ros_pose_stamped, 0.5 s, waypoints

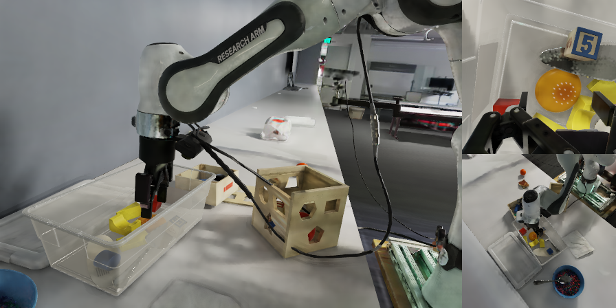R 661 88 45, 3 4 -100, -12 99 4, 79. Camera 365 607 357, 23 -93 -29, -96 -26 8
pose: {position: {x: 0.6612, y: 0.0875, z: 0.0449}, orientation: {x: -0.059, y: 0.998, z: 0.020, w: 0.015}}
gripper: {position: 0.0790}

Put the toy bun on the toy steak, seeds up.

pose: {position: {x: 0.6590, y: 0.0873, z: 0.0125}, orientation: {x: -0.059, y: 0.998, z: 0.022, w: 0.009}}
gripper: {position: 0.0795}
